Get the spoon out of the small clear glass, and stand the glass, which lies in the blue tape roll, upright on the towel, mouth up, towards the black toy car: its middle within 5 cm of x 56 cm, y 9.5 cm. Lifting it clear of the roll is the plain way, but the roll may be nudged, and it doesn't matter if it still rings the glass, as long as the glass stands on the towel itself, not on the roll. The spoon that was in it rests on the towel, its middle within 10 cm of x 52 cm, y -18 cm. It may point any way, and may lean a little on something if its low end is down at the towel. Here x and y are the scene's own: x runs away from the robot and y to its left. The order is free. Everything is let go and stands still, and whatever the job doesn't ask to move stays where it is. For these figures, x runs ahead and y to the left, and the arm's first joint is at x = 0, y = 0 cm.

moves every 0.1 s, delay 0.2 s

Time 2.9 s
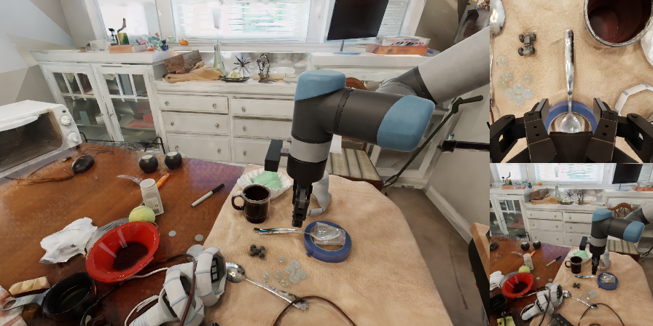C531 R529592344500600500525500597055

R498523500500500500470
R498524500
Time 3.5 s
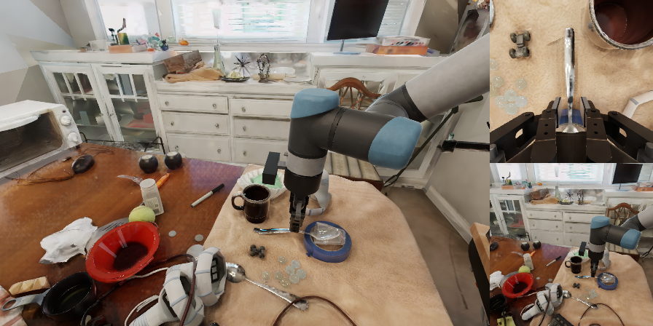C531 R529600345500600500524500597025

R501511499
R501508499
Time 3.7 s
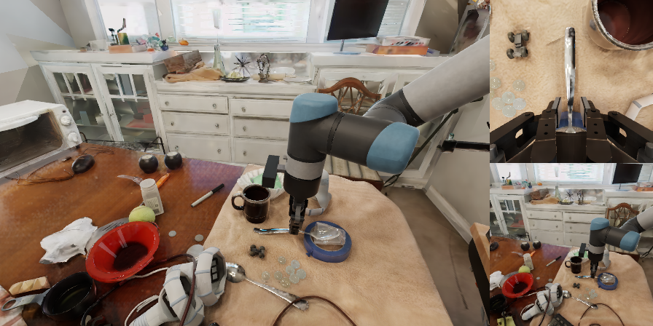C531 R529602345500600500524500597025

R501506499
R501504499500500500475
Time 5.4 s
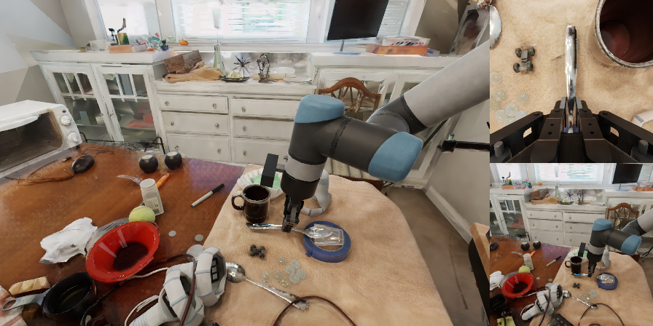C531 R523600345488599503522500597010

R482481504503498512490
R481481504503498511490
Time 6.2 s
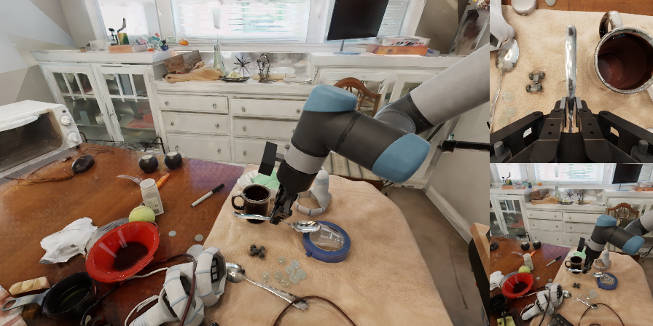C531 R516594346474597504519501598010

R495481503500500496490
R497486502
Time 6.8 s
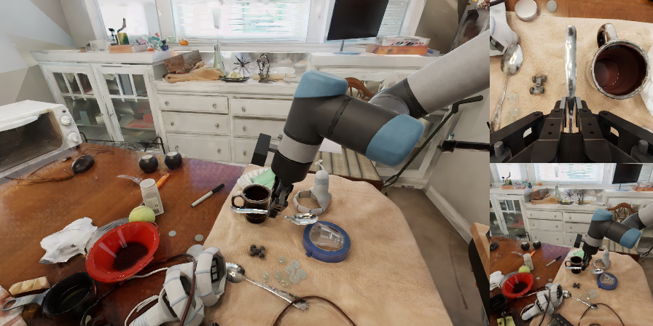C531 R515590346479598503519501598010

R498495502
R499497501
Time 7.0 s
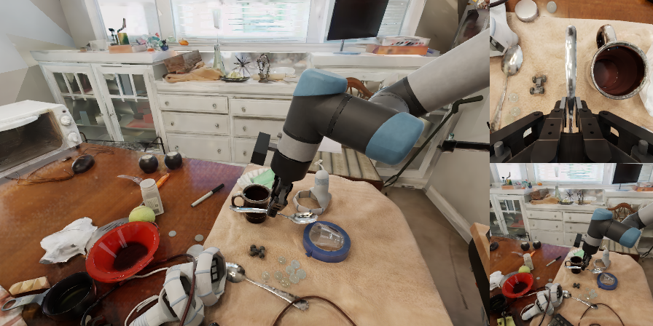C531 R514589346479598504519500598010

hold
hold
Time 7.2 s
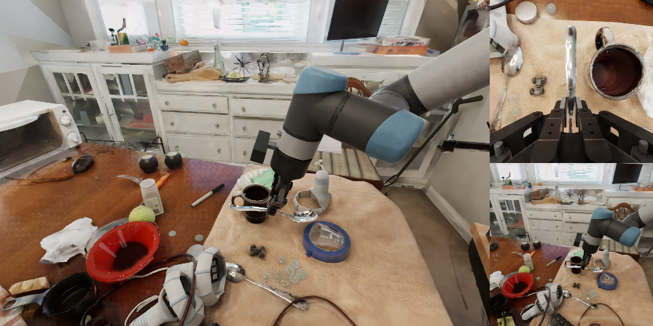C531 R514588347478598504519500598010

hold
hold
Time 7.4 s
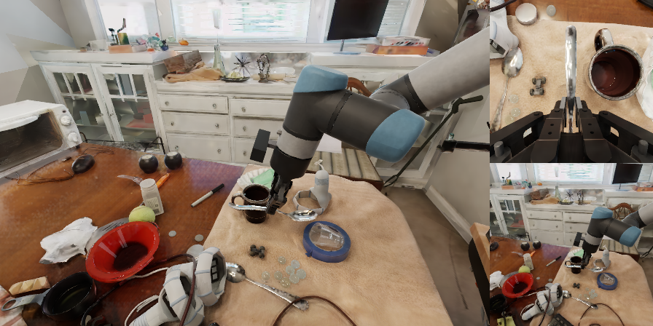C531 R514588347478598504519500598010

hold
hold
hold
R501502499
R501502499
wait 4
R505495508
R521479528500503498490
R545457553500506497490
R574432577500509495490
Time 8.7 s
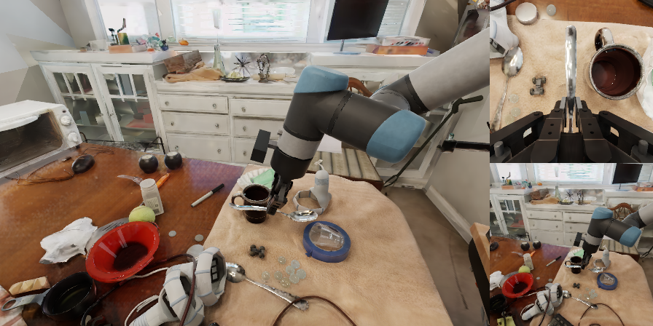C531 R516587349479598504520500598010

R565439567500508496490
R586425572499509495490
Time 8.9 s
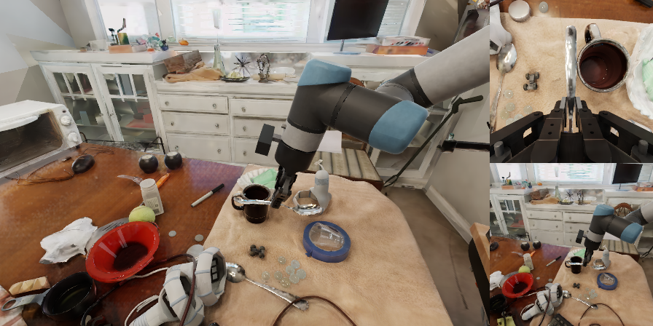C531 R521583354480598504522500598010

R567442552500507496490
R585431553499508495490
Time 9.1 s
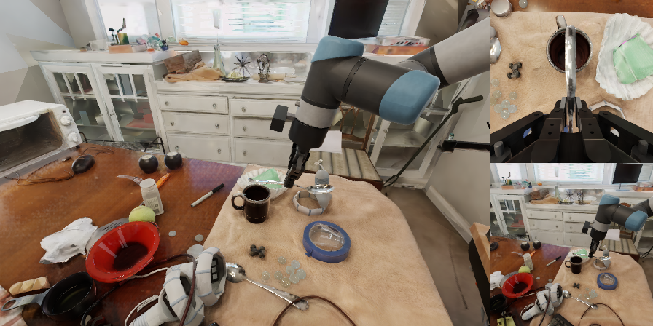C531 R530575363483598505526500597010

R597426548499509495490
R580439536499508496490
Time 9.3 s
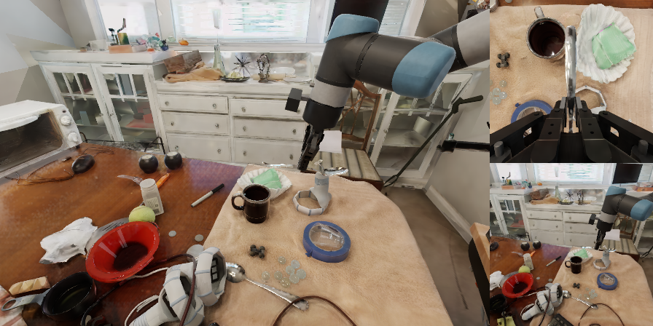C531 R539568370485599504529500596010

R580441529499508496490
R564452519499506497490
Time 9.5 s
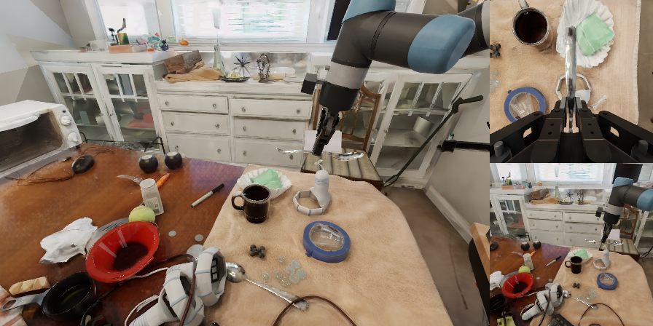C531 R553558376488599504533500594010

R546465512499504498490
R529476507
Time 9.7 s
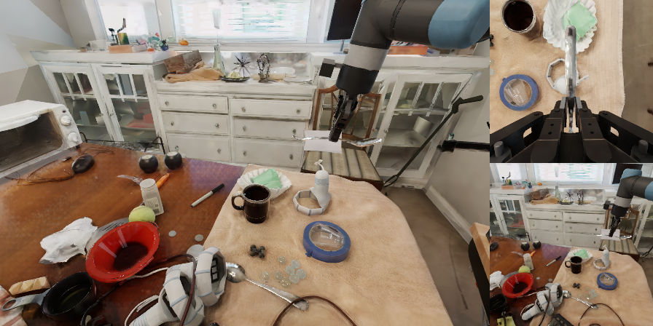C531 R561552379489599504536500593010

R516485504
R508491503
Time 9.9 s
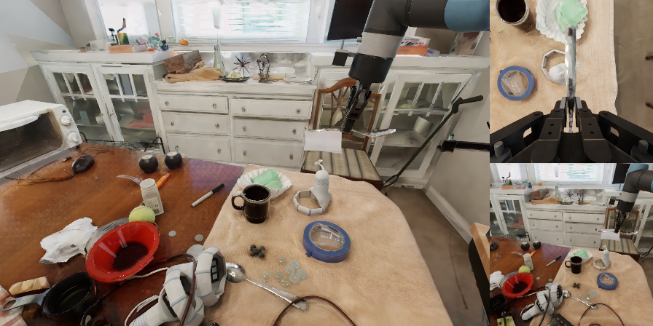C531 R565550379490599503537501593010

R504494502
R502495502
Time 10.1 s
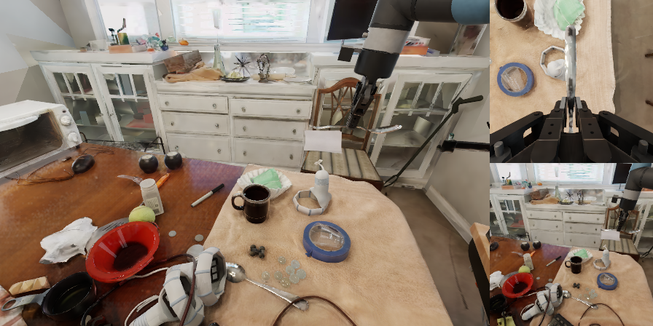C531 R566548380490599503537501593010

R500497501
hold
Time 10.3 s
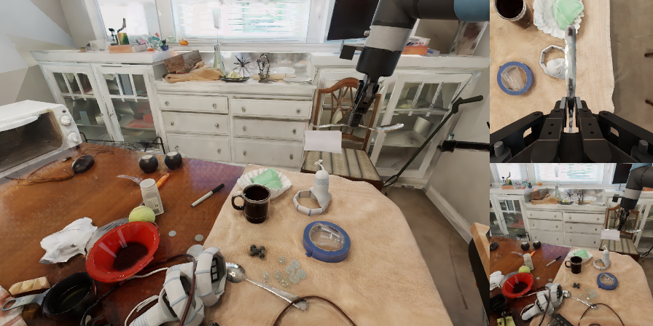C531 R567548380490599503537501593010

hold
hold
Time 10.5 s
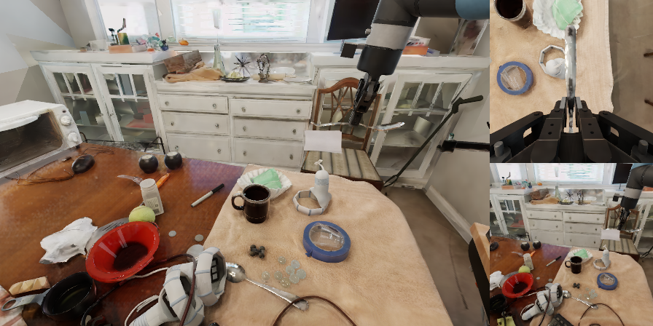C531 R567547380490599503537501593010

hold
hold
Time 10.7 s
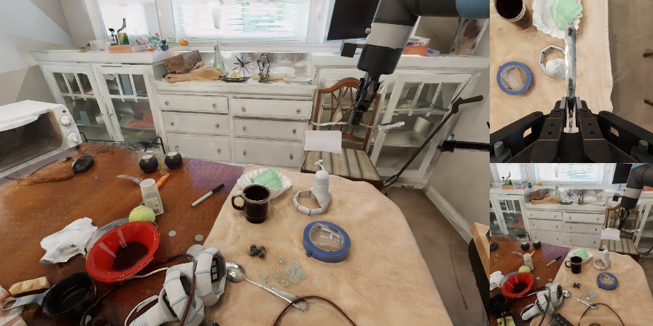C531 R566547380490599504537500593010

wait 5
R501508503
R501527511
R502554521500501500490
R504584529500502499490
R508611533
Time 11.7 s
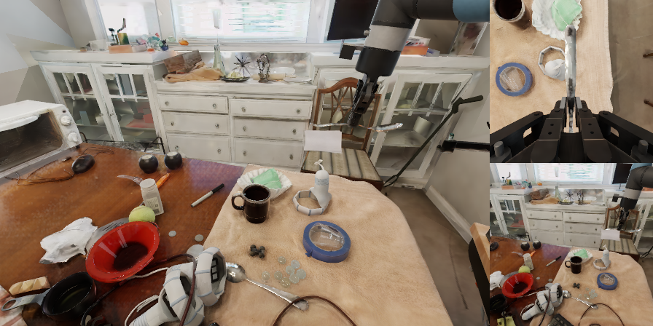C531 R566550381490599504537500593010

R514628530499503498490
R513603521
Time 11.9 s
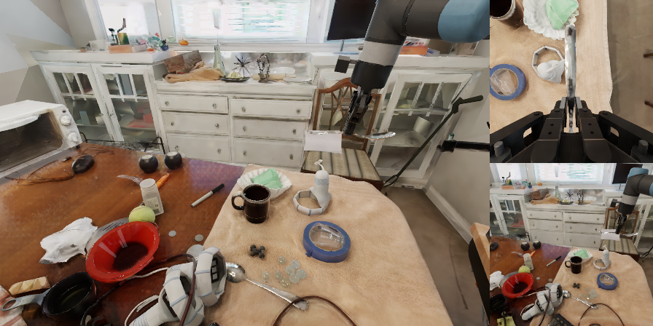C531 R567561385490599504538500593010

R517604513
R520599506
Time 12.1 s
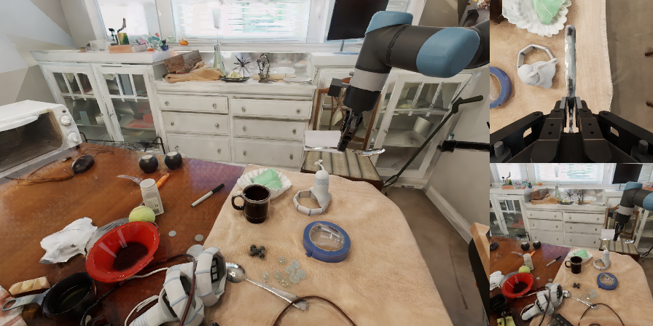C531 R568579390491600504539500592010

R521592501500502499490
R518575498
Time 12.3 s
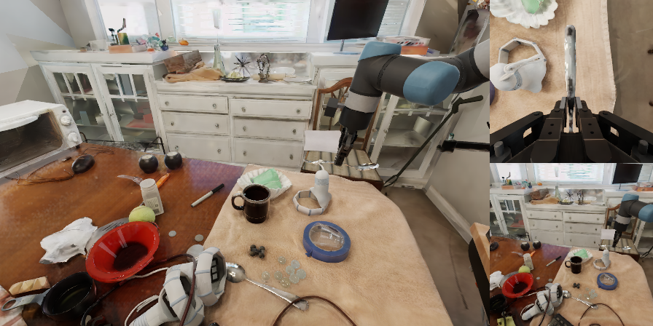C531 R570591391491600503540500592010

R514551497
R509531497
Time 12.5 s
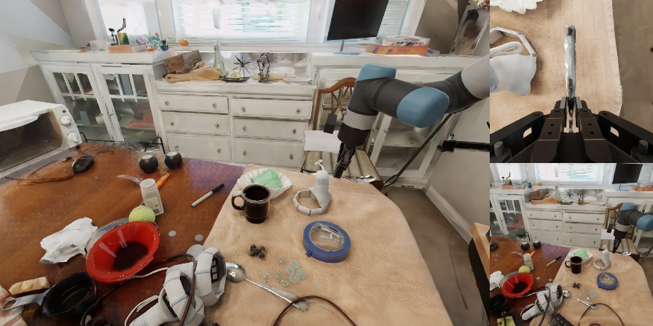C531 R572599391492600504540500592010

R506516498
R504508499
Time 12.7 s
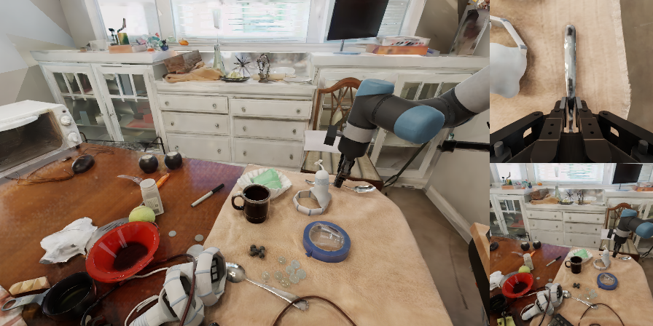C531 R574605390492600504541500591010

R503504499
R502503500
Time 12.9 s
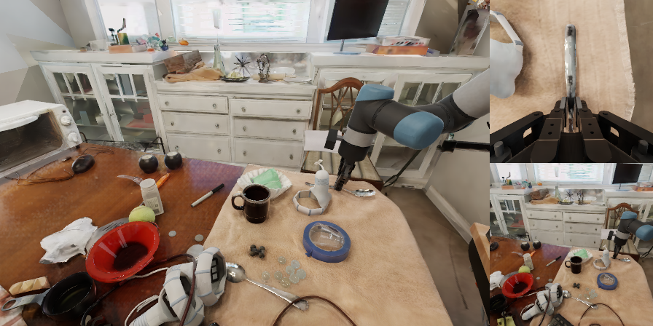C531 R574606390492600504541500591010

R502502499
R502502499
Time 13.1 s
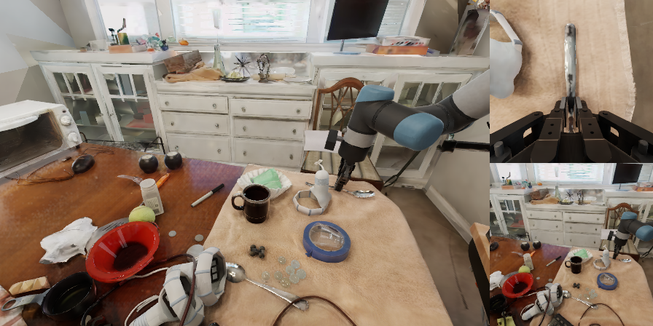C531 R574606390492600504541499591010

R502502499
R502502499
R502502499
R502502499
R502502499
R502502499
R502502499
R502502499
R502501499499500500524
R502501499499500500524
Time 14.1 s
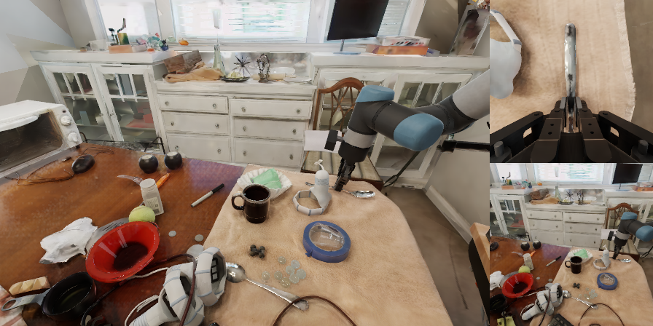C531 R574607390492600504541499591010

R502501499499500500524
R502502499499500499524
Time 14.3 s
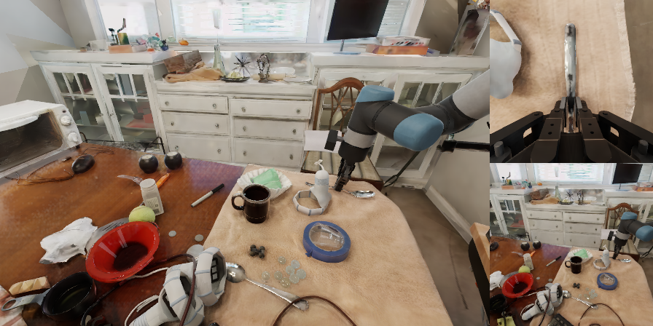C531 R574607391492600504541499591010

R501495499499500499530
R501489499499500500517
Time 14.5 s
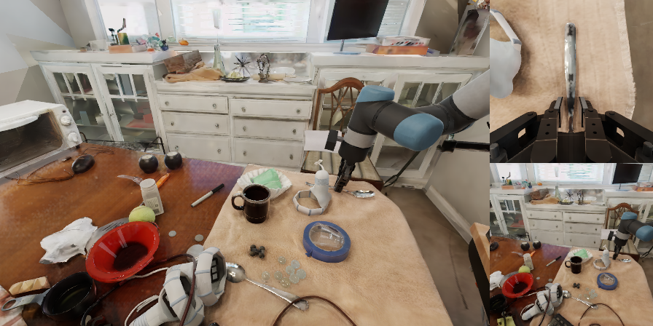C531 R574607390492600504541500591034

R500488500500500500517
R499483501500500500540
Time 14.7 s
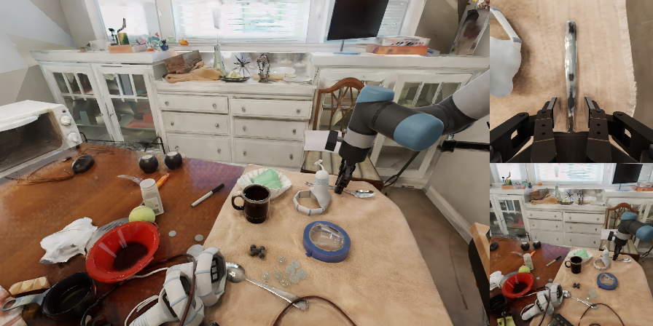C531 R574607390492600503541500591034

R499479502501500500529
R499475503501500500526
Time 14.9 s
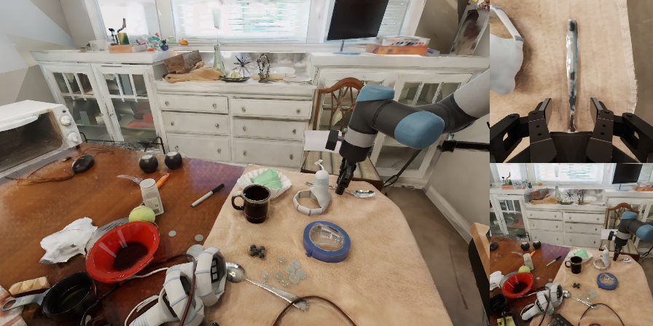C531 R575606390493600502541501591051

R499473503501500501526
R498477503501500501511
